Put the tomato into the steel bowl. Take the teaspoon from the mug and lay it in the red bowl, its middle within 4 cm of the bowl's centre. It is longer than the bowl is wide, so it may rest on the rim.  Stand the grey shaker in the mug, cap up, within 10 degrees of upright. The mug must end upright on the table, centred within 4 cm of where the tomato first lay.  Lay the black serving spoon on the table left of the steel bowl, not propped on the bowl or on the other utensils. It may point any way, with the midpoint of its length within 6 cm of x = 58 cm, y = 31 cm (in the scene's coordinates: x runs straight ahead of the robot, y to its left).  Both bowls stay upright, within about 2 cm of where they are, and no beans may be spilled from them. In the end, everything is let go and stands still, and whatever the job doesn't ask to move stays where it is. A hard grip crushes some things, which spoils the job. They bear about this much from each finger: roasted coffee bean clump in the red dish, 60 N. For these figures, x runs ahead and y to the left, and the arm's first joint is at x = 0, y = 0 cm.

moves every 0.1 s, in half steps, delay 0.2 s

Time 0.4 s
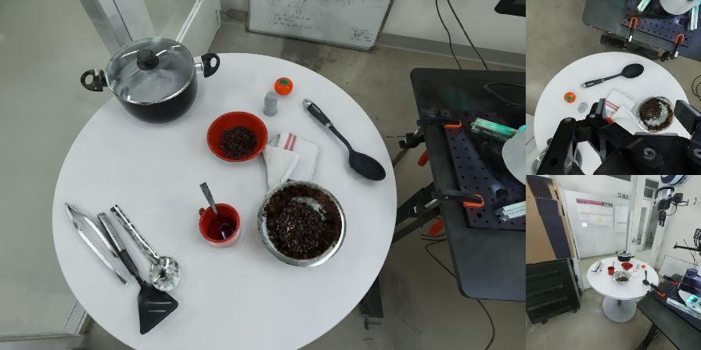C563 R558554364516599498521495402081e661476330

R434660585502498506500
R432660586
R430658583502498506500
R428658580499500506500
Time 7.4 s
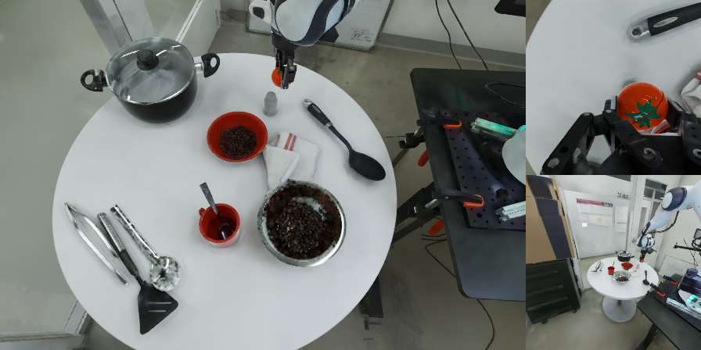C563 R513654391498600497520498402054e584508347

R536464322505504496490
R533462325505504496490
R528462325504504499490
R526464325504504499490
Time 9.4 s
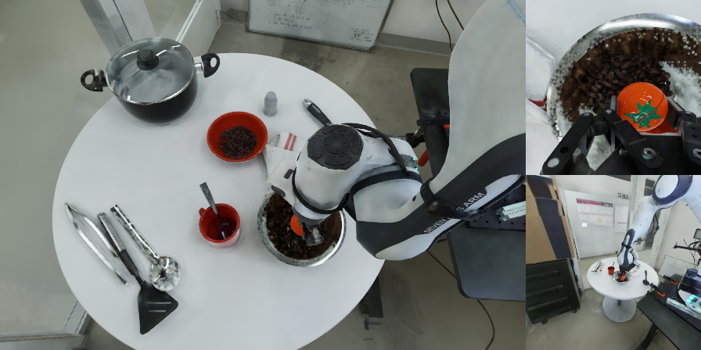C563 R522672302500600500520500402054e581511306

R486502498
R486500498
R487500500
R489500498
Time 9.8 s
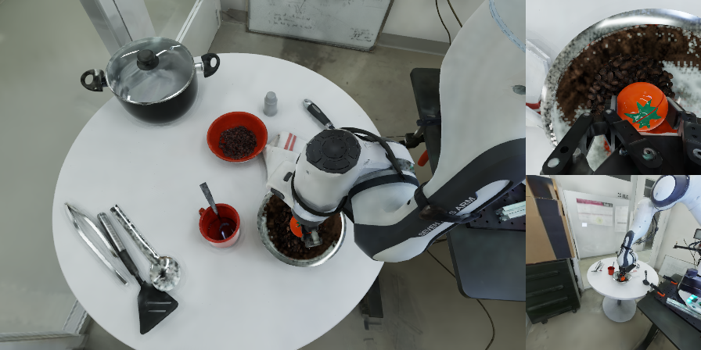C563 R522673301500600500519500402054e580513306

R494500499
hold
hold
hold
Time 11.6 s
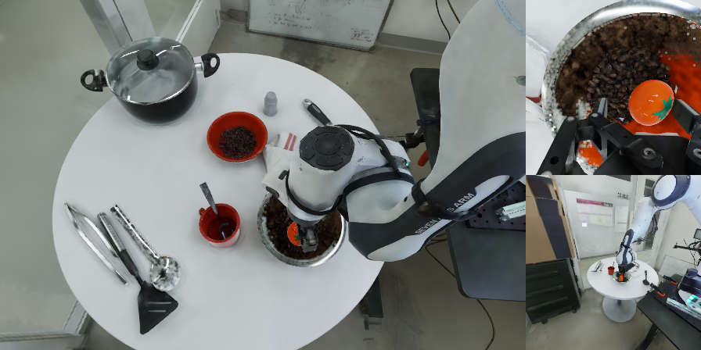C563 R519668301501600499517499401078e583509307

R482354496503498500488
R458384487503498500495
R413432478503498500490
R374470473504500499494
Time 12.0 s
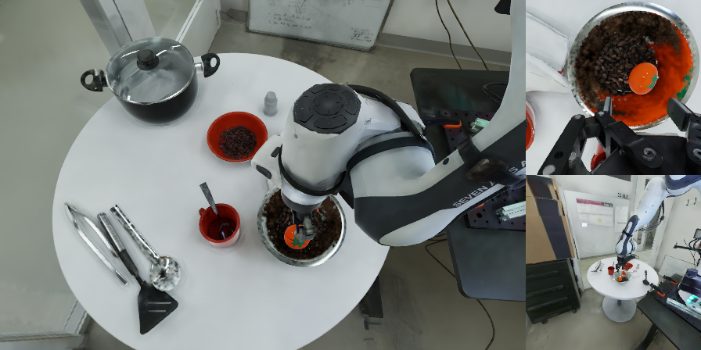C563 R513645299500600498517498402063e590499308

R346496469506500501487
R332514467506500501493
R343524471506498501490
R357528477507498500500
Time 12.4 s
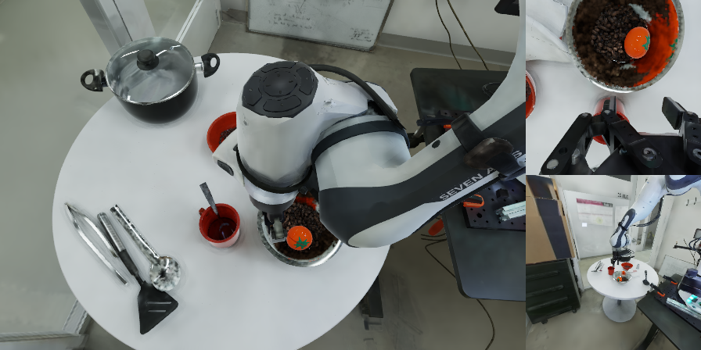C563 R494640293500600497517497401050e587504307

R388524485507498500500
R412518489
R441512495
R463508498
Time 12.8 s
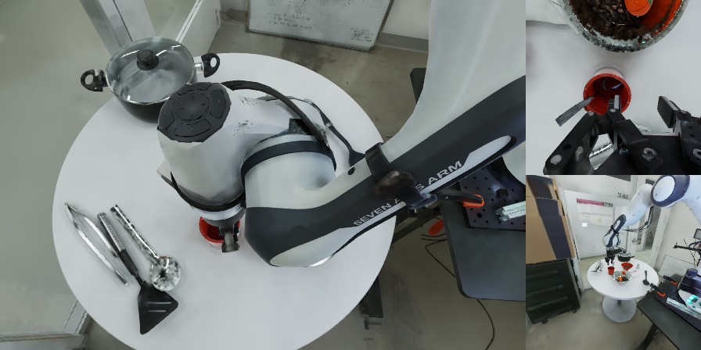C563 R480643291501600498517498402047e580513305

R478504501
R486502501
R490500503
R490500503
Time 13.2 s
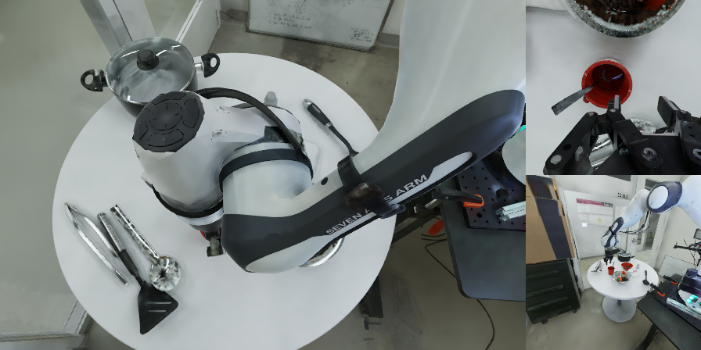C563 R477644290501600498517498402047e577517305

R492500503
R494502502
hold
hold
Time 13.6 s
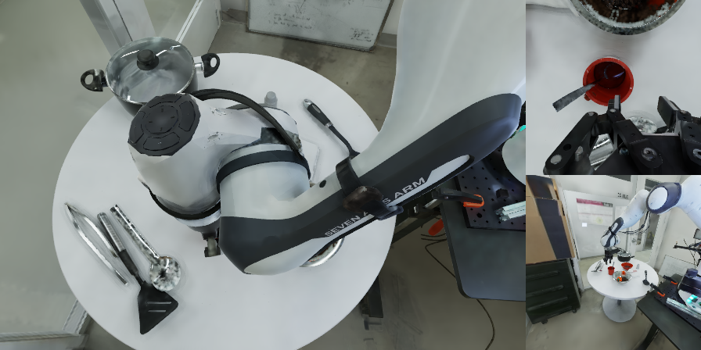C563 R476644290501600500518500402047e577518305

hold
hold
hold
hold
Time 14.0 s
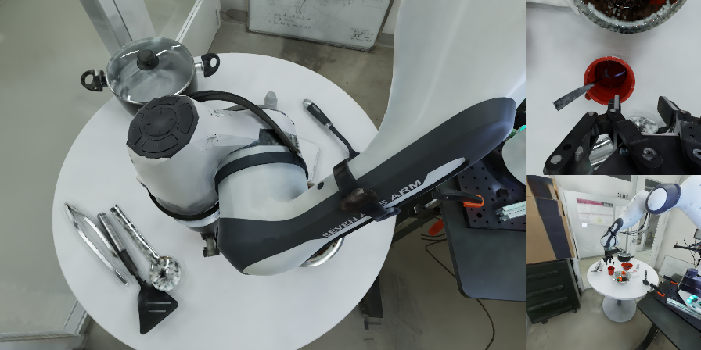C563 R476645290501600500518500402047e576520304

R503518498
R504536499
R504570499
R502598499
R495600496
R490594493496502505500
R487572490495502506500
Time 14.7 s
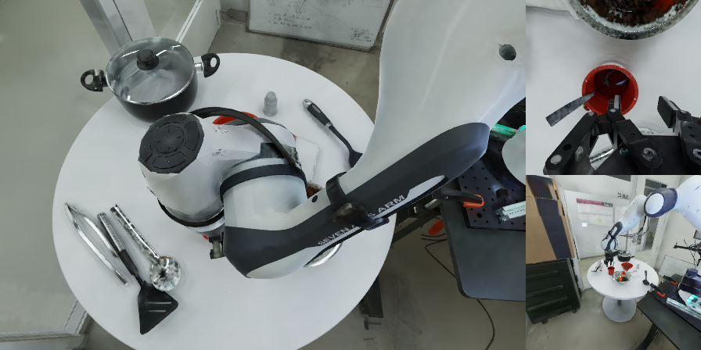C563 R478655292503600502518501402047e574524304

R485554486495502506500
R485540486494502505500
R486534488494502505500
R486524488492502506500
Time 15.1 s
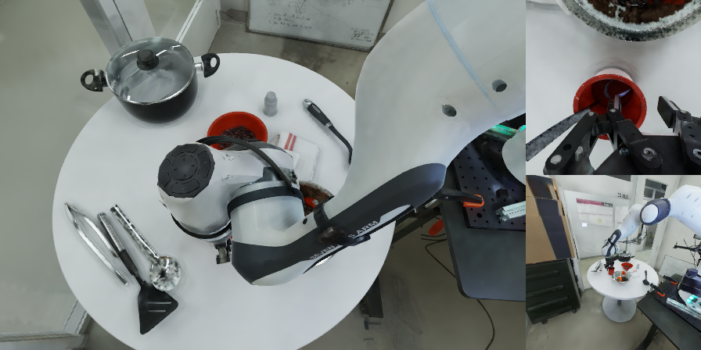C563 R478665292502600503518503402047e572531302

R489516488492502506500
R489508488491502504500
R490504490491502504500
R490502490491502504500
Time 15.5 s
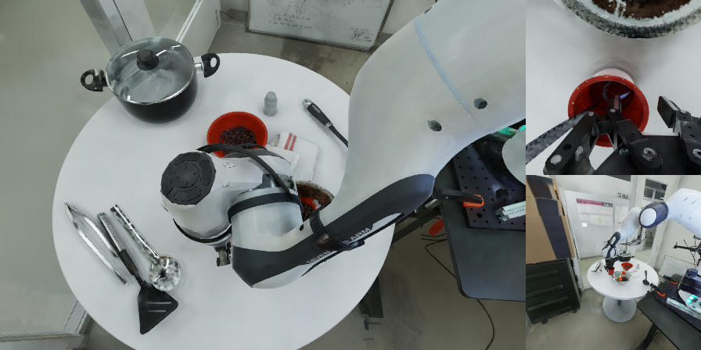C563 R478668292502600503519503402047e571533302

R493502490492502503500
R494502492492502503500
R496502495
R499502496
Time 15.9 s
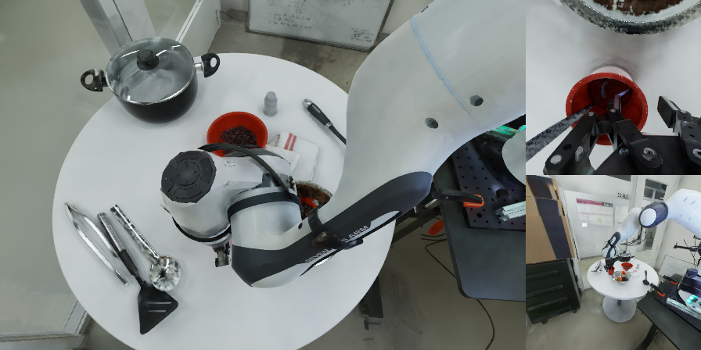C563 R477668291501600501517501402047e571533303

hold
hold
hold
hold
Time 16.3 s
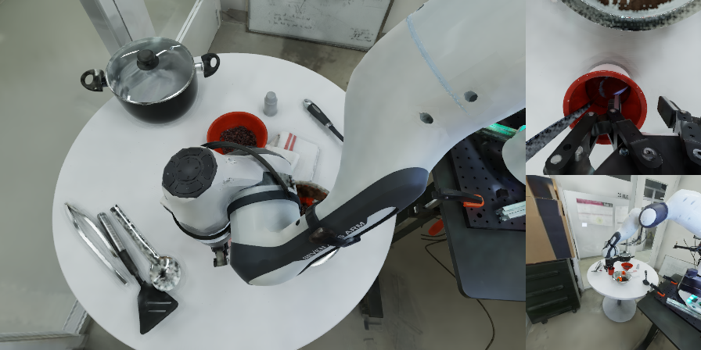C563 R476668290500600499517499401047e571533304

hold
hold
R501500502502500499460
R501500502502500499460
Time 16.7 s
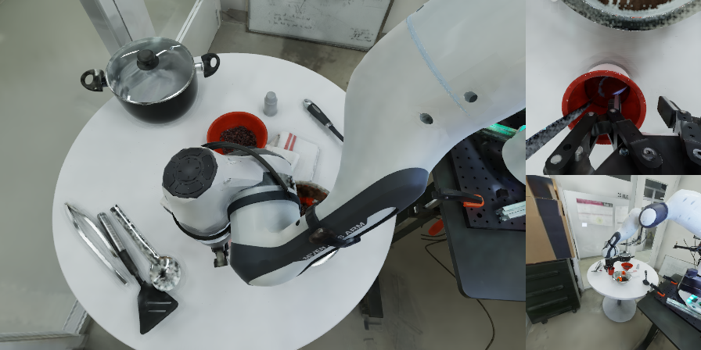C563 R476668290500600499518499402045e571533304

R501500502502500499460
R501500502502500499464
R501500502502500499473
R501500502502500499482
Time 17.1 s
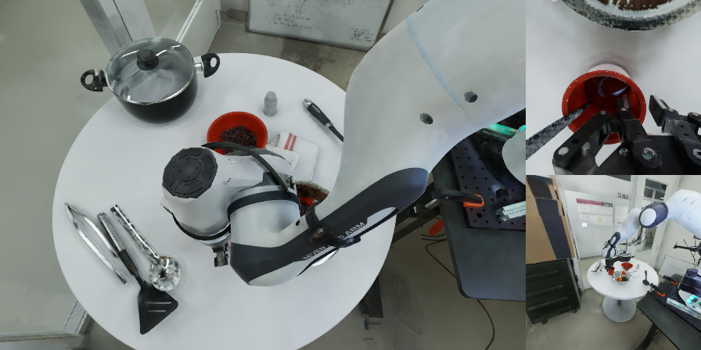C563 R476668290500600499518499402014e571533304

R501500502502500499490
R503500500502500499494
R503500500502500499494
R503500500502500499494
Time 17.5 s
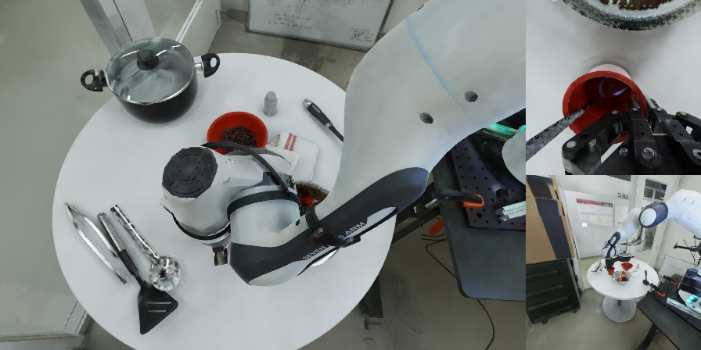C563 R476668290500600499518499402005e571533304

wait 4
R503482500502506499494
R503464500502510499494
R503420500502522499494
R507382500502530499495
R513348500500538497495
R518326501500544497495
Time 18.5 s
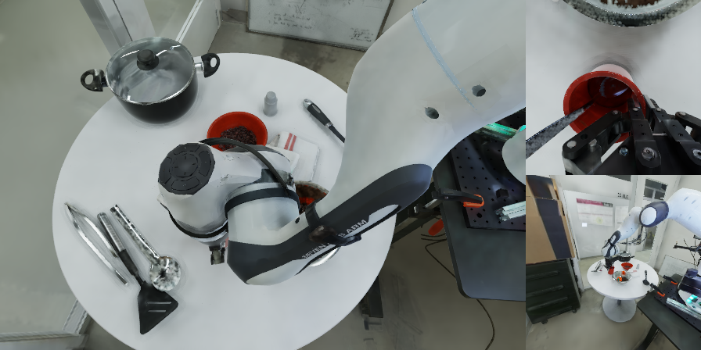C563 R474660290499600500509500400005e573528303

R529344525499544496495
R539370548499544496495
R552420596501546494495
R561456634501548494495
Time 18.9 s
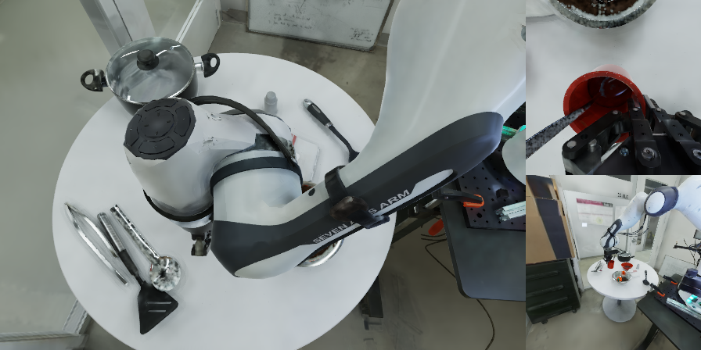C563 R473639293498600499489499401005e578517305

R569480661501552494495
R569486674499552498495
R564486675498554501495
R563482673498554501495
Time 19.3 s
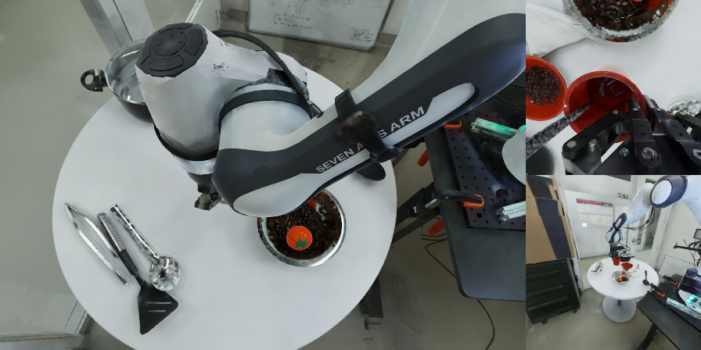C563 R479637314501600501469501405005e581510309

R561480667497554502495
R559478664497554502495
R556480663498552504495
R553480663498552504495
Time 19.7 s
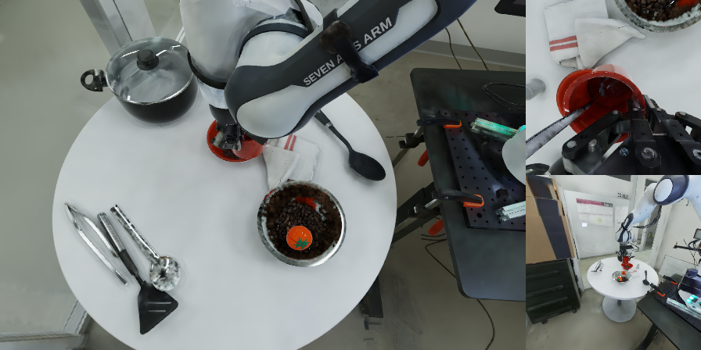C563 R487637343501600501446501416005e582506318

R552482661498552504495
R550484663498554504495
R549484664500554503495
R546486663498554501495
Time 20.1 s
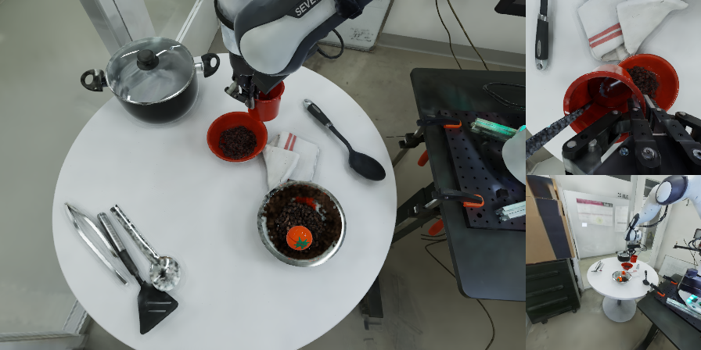C563 R495636370501600501427501432005e583505326

R544488660498552501495
R538492657497550500495
R527510632497544500495
R517526612499538498495
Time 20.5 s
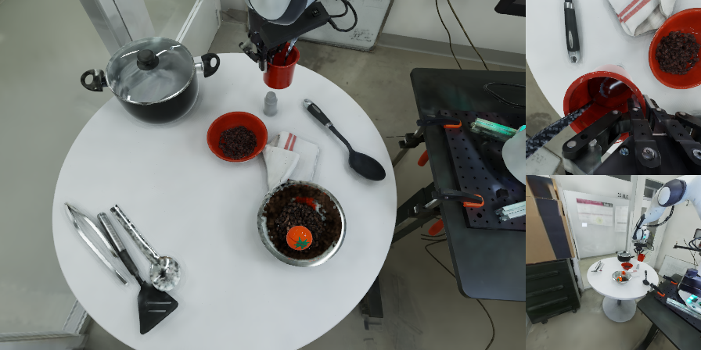C563 R503634396500600501412500453005e583506335

R503572570499526498495
R492610539499516498495
R484632515499510498495
R477638510
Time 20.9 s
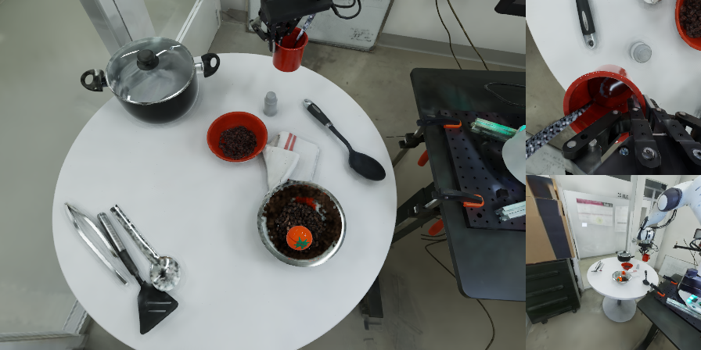C563 R507641410500600500406500466005e580512342

R477614510
R478588511
R480556513
R481538512
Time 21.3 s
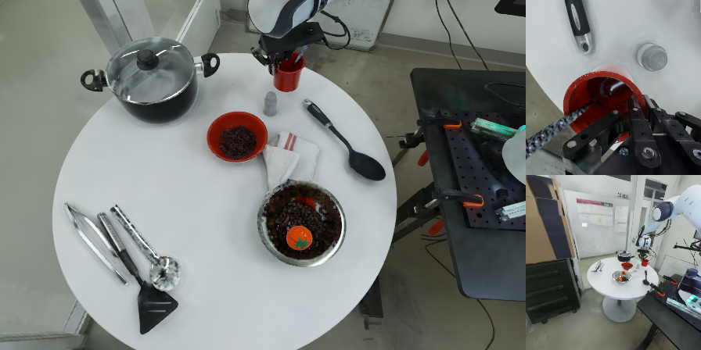C563 R507660409502600500406502467004e574522345

R483526510
R486524508
R488516507
R486510505
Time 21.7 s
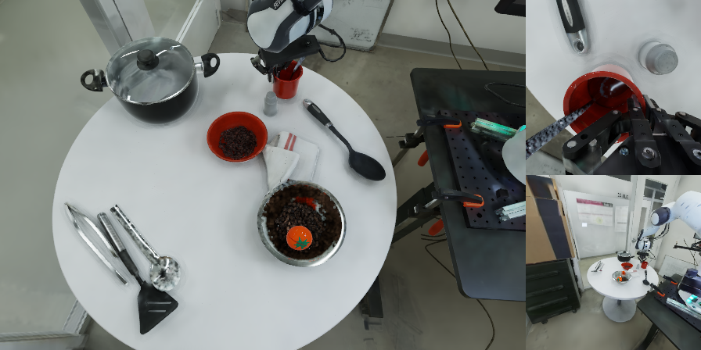C563 R507666410502600500405502468004e572527346

R486504505
R485500506
R485500506
R488500507
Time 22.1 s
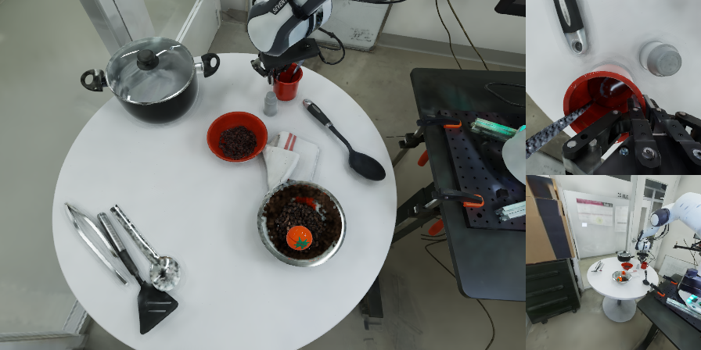C563 R507667410502600500405502468004e572528346

R489500506
R494502505
R497502502
hold
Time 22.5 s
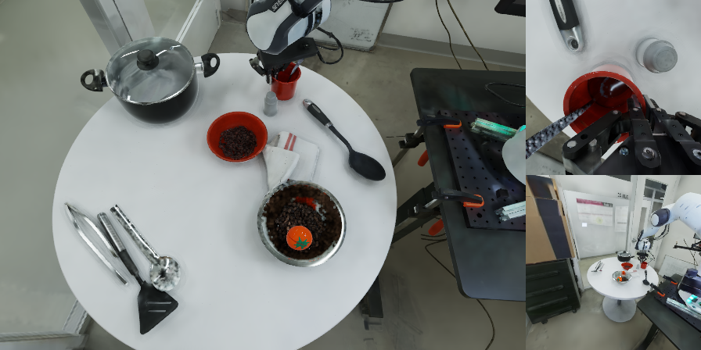C563 R506667411500600500405500468004e572529347

hold
hold
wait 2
R502498499500500500529
R502498499500500500529
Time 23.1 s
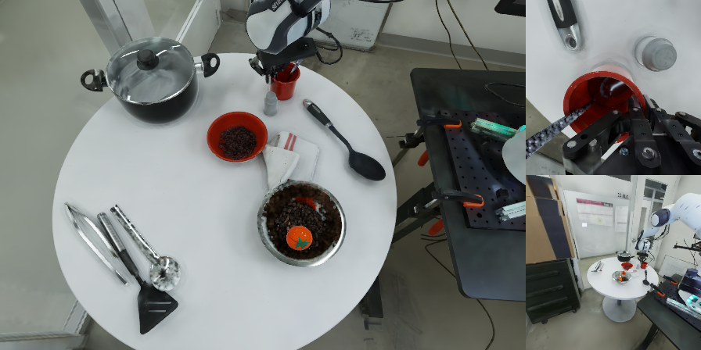C563 R505667411500600500405500469005e572529348

R502498499500500500527
R502498499500500500519
R502480499500500500511
R502462499
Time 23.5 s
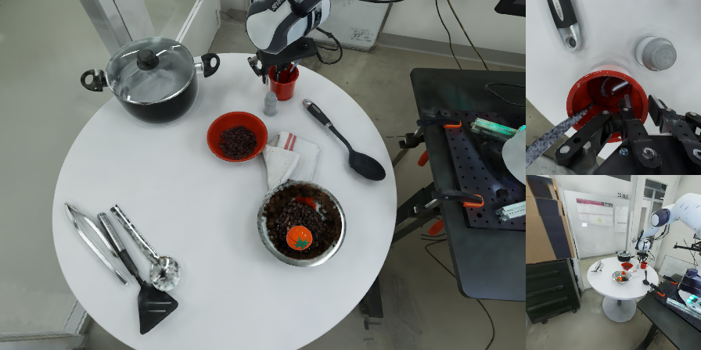C563 R505667411500600500405500468031e572529348

R503430498502512499500
R506404498505526496500
R514384492508552494505
R522376486510574490505
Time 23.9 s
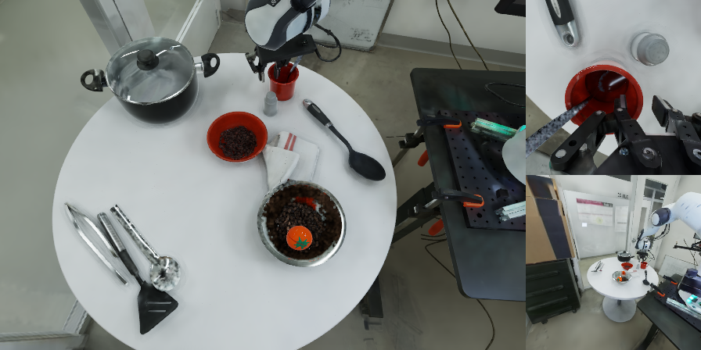C563 R503662412498600502404498472034e573526346

R539386485512588489507
R551398491512594489500
R578422506512596489506
R598442521512598489500
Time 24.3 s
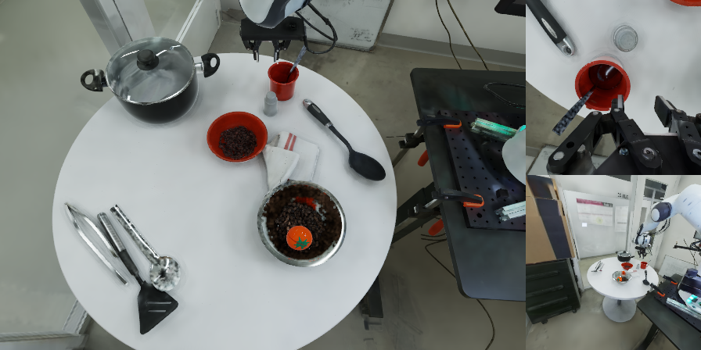C563 R503644413502600509402500518042e574519337

R610458530512596489507
R614468531512592489500
R601474524508578491500
R586478518507568492500
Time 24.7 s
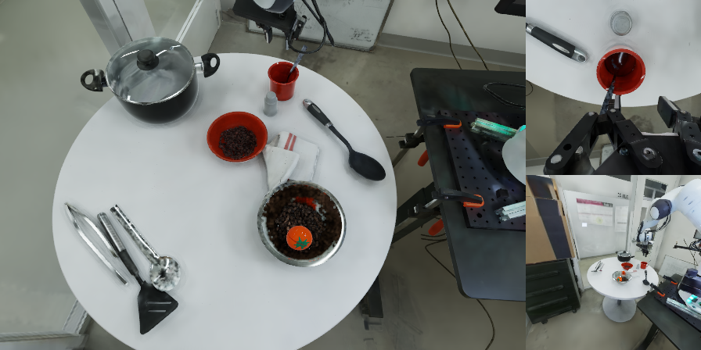C563 R514639419509599513417501556049e575516333

R565482506505550494500
R549484498502538496500
R534488492500524497500
R525490486499516496500
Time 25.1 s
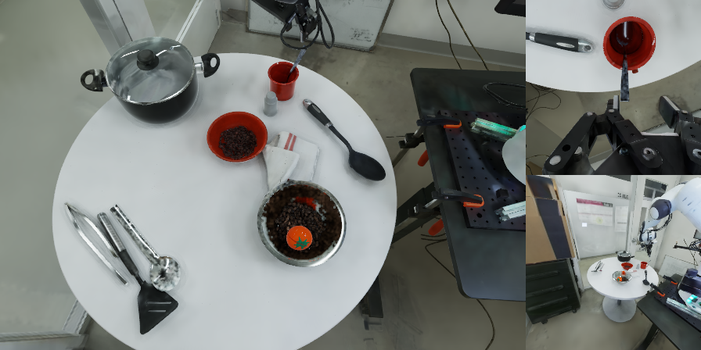C563 R523637423515598514435499576049e576515331

R519492486498510497500
R518492487498508497500
R516492488498506497500
R517492490498506497500
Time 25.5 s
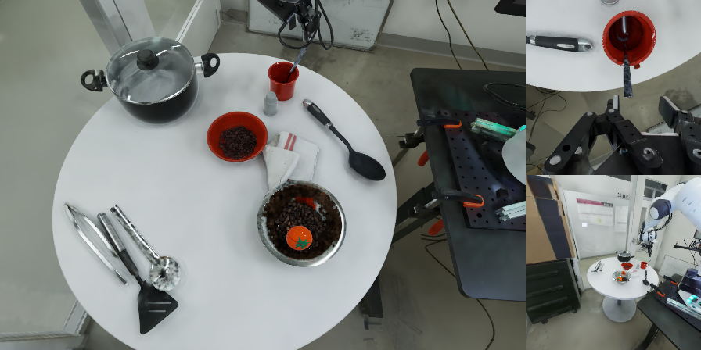C563 R524637423515598514439498579049e576515331

R514492489
R508492491
R504494492
R501496494
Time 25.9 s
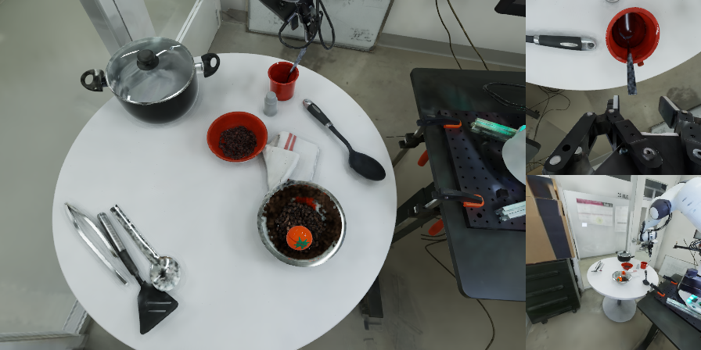C563 R526636423517598513441500580049e576515330

R500496497
hold
hold
hold
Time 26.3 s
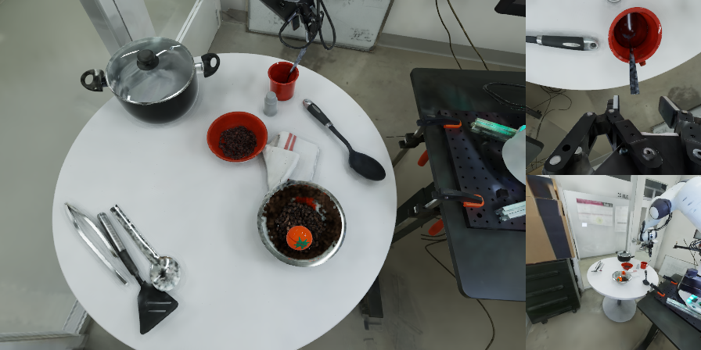C563 R526636422517598513441500581049e576514329

hold
R501522504500496500500
R502542509
R502568513500490500500
R503590523501486502500
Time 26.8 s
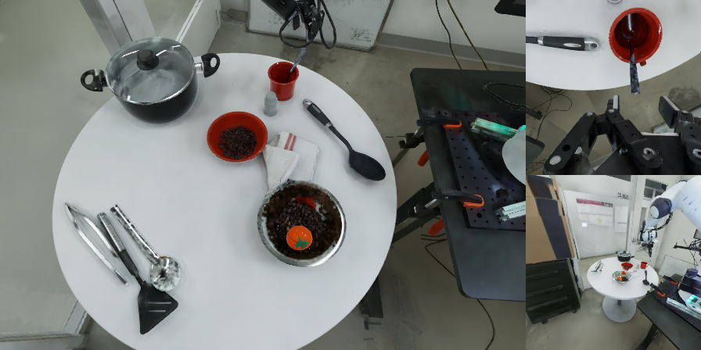C563 R527636421517598512441501581049e576514330

R502590529503488500500
R503582528503490500500
R499568526504492502500
R495556524504492502500
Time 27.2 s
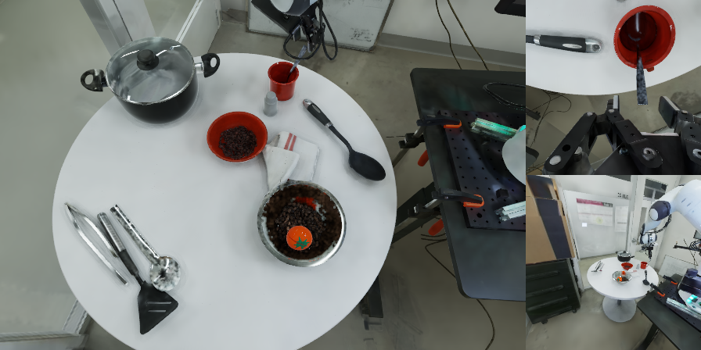C563 R529647422518598511439502579049e574518332

R491540522504494502500
R488530521504494502500
R486522521504494502500
R483520520502494503500
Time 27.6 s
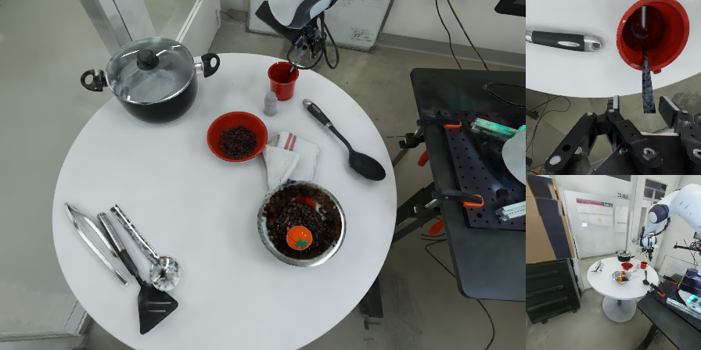C563 R530651422518598511438502579049e573520333

R486518521502494503500
R486520521502494503500
R489518518
R492514513
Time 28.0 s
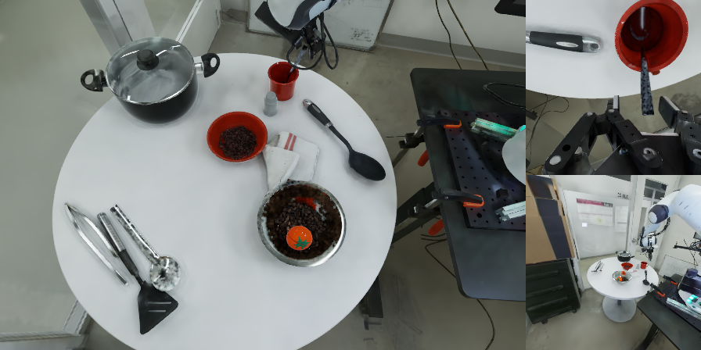C563 R529651423517598512437501578049e573521334

R495508506
R497502502
hold
R500496497
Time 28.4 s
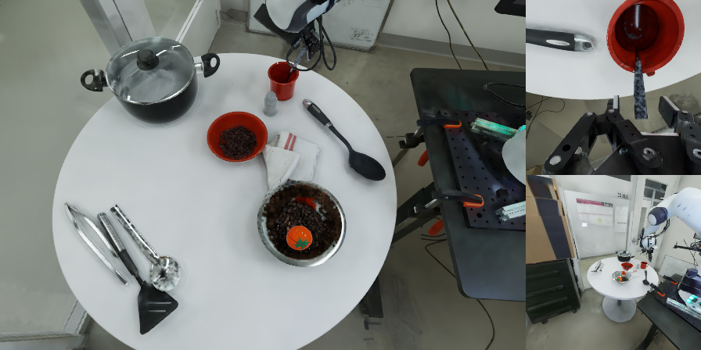C563 R528654425516598513436501577049e572523335

R500496497
R502496496
R503496498
R503496498
R503496498
R503496498
R503496498
R503496498
R503496498
R503496498
R503496498
R503498498
R503498498
hold
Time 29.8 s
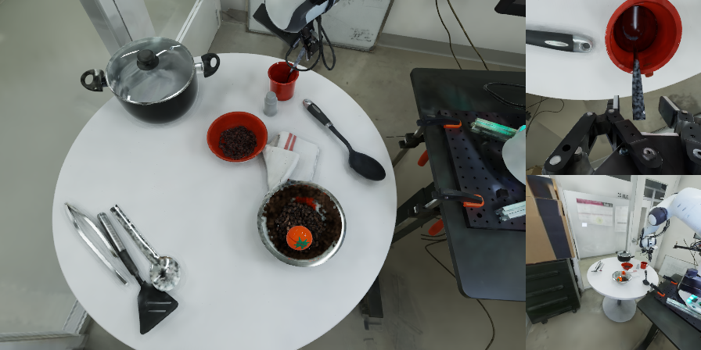C563 R528653425516598513436500577049e572523335

hold
hold
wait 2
R499500498502500499460
R499500498502500499460
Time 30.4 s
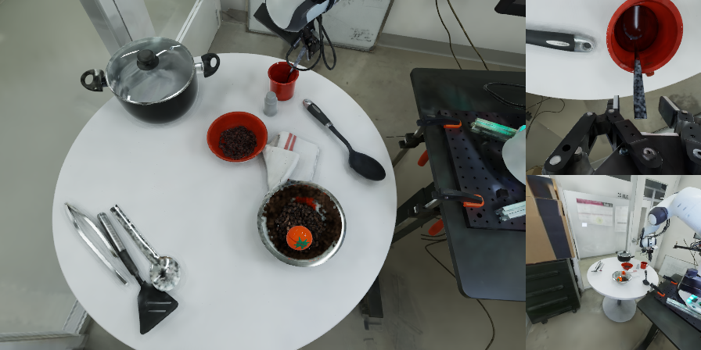C563 R528653424516598513436500577049e572523335

R500500500502500499460
R500500500502500499462
R501500502502500499471
R502500503502502499479
